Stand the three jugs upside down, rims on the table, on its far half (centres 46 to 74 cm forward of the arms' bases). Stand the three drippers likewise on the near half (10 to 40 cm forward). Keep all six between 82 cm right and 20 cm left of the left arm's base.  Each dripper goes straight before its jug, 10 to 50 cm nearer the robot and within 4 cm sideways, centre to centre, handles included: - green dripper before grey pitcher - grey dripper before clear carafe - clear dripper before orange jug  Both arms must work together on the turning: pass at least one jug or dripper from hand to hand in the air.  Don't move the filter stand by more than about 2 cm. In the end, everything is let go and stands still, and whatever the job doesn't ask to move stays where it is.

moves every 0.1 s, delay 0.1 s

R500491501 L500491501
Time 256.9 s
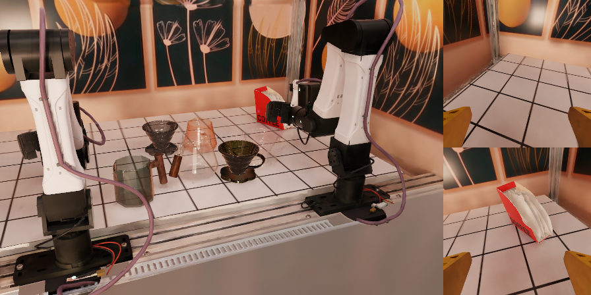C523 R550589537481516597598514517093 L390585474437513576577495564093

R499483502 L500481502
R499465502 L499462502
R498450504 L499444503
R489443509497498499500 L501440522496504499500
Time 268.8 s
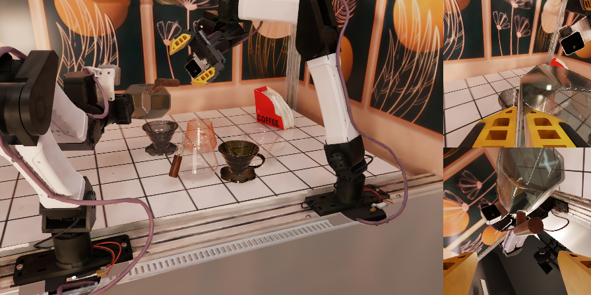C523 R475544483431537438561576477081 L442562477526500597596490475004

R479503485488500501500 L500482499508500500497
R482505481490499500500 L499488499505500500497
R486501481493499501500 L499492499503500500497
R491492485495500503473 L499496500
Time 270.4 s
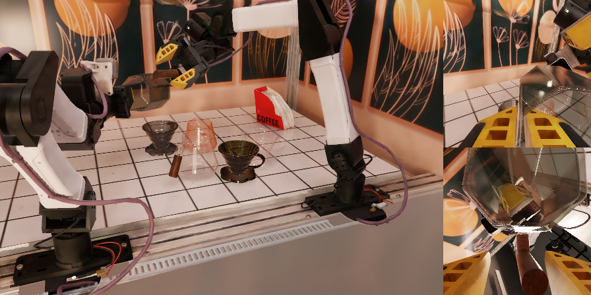C523 R465546477430526434559573466054 L442556477526491596596492474004

R501503499
R501503499
R501502500 L500502500
R500502500 L500502500
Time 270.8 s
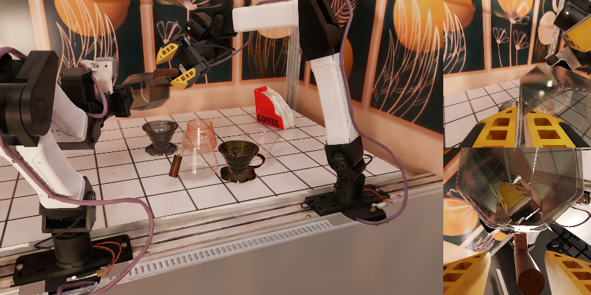C523 R466546476430526433560572465054 L442556477526491596596492474004

L500502500
hold
hold
hold
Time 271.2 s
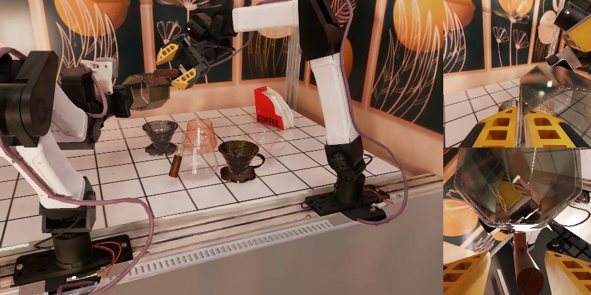C523 R466546476430526433560572465054 L442556477526491596596492474004

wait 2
R502501496
R504500490
R504499491
R501495495
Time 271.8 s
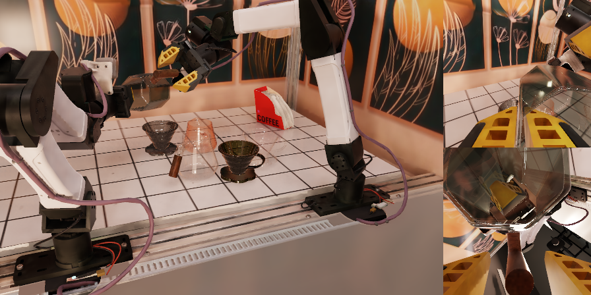C523 R467548474431526432562570464054 L442556477526492596596492474004

R498493501502501502460
R497496503501501502460
R497497503501501501465
R498498502501501501479
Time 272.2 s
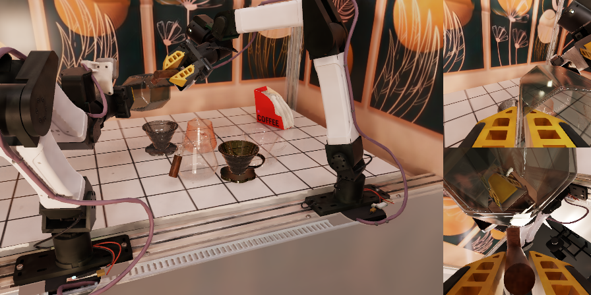C523 R467546473431526432561571465021 L442557477526492596596492473004

R498498502501501501479
R498499502501501501479
R499499502 L500500500500500500539
L501500500500500501539
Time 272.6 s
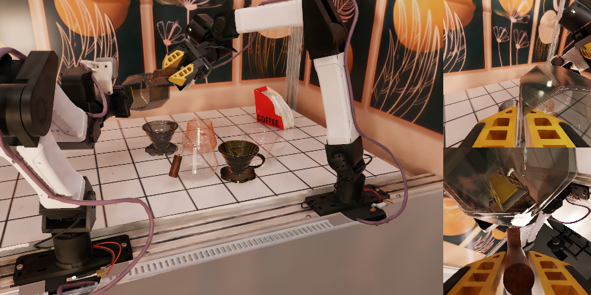C523 R467546473431525432561570464021 L441556477526492596596492474004

R500499500501500500481 L501501500500500501525
R500496500501500502481 L501507500
R500495499501499502481 L501510500
R500495499 L501510500
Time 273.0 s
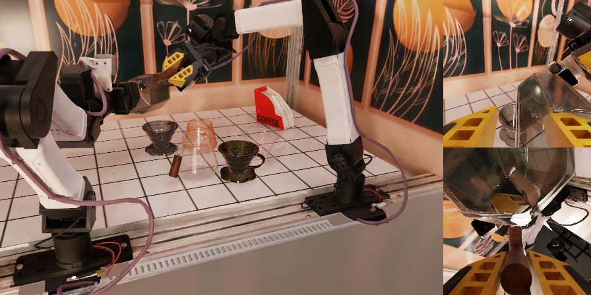C523 R467547474431527433562570464019 L441554477526489596596493474041

R502494508 L500510498497500500500
R505493516 L499511496497500500500
R505492528508502501490 L498511494497500500500
R504499538513504499490 L498511492496500500500
R508508546520505494490 L497514490495500500500
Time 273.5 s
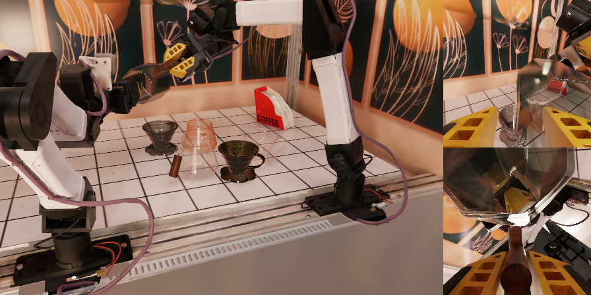C523 R468541477429528435558575469019 L441552476525487596596493474041

R512513549526506491490 L496519489493500500500
R520519550530505488490 L496524488492501500500
R526524549532504485490 L496528488490501500500
R528530552533503483490 L497529487490501499500
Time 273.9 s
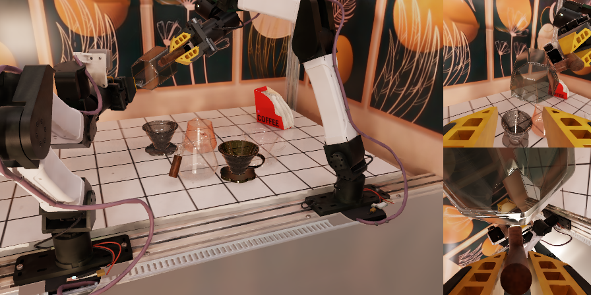C523 R470538492425545451558581487019 L440549473524483596597495474041

R529535554533503482490 L497529487490502499500
R531539557533503480490 L497530486490502499500
R532540560534503480490 L496531486489502499500
R532540564535503480490 L498531485489502498500
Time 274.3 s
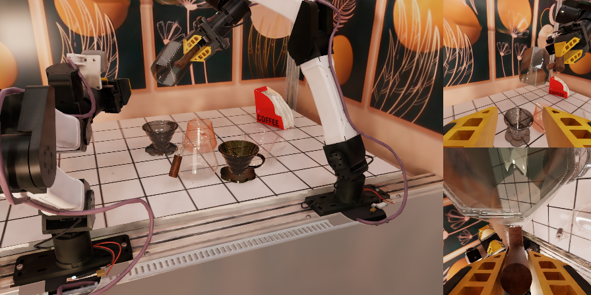C523 R478542506430567474567574510019 L438549468524483596597496475041

R533540567536503480490 L498532485489502498500
R534541570537502480490 L498533487488502497500
R536536572539502480490 L498535489487502497500
R539528574542502482490 L498535490487503496500
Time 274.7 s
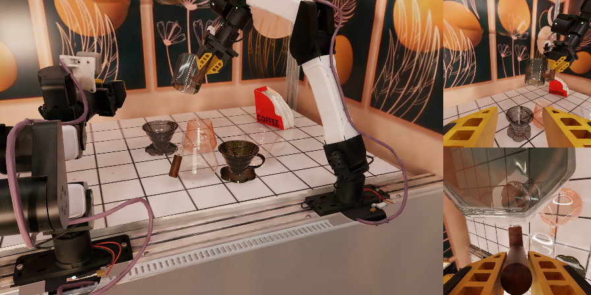C523 R487556521445583495580554527019 L437548462524481595597498476041

R540521575545502483490 L499535491487503496500
R541524575545502482490 L499535492487503496500
R541528577545502481490 L500534492487503495500
R533538567539503484490 L500533492488503495500
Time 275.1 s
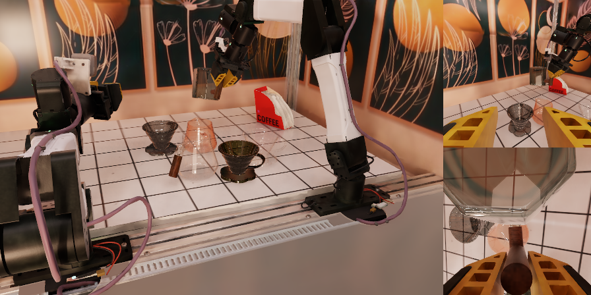C523 R499570535461589521587528541019 L436549458524482595597500475041

R526545558533503487490 L500533493488502495500
R515542546526503493490 L500533495488502495500
R506535539522503498490 L500533496488502494500
R501526536519503501490 L499533497488502494500
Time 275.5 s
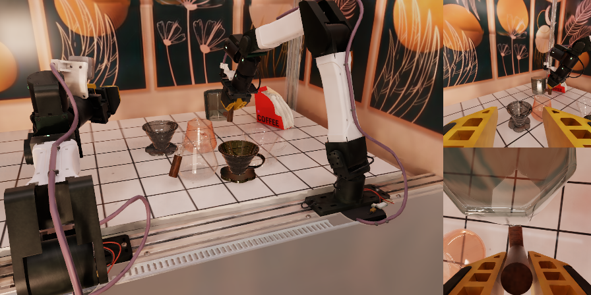C523 R507590542472589535588509546019 L435549455525482595597500475041

R500524532516504501490 L499532497488502494500
R502522529513504500490 L500531497489502494500
R504524525510504499490 L500530498489502494500
R505520522508504498490 L500529500489502494500
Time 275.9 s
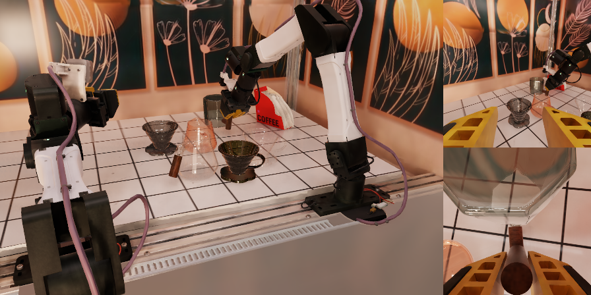C523 R506597545469585543588508548019 L435551453524483595597500475041

R507515520507505497490 L499528503489502494500
R507510520507505497490 L500527503490502494500
R507508520507505497490 L499525503491501494500
R508509518506505497490 L499525503491501494500
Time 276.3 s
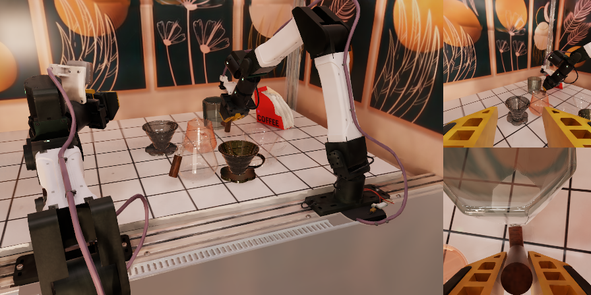C523 R506600546468584545587507548019 L436552452526484595597500474041

R508510517505505497490 L499521503492500495500
R508510514504504497490 L499513502494500497500
R507506510503503497490 L500506501497500499500
R504501506502502499490 L500502500
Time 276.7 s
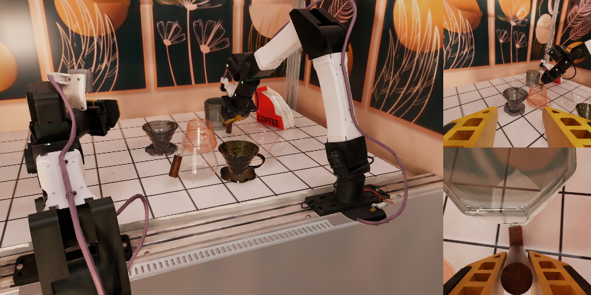C523 R507603550471583548589504545019 L435558453526491596596493474041

R500498503
R499498501
hold
L500498500
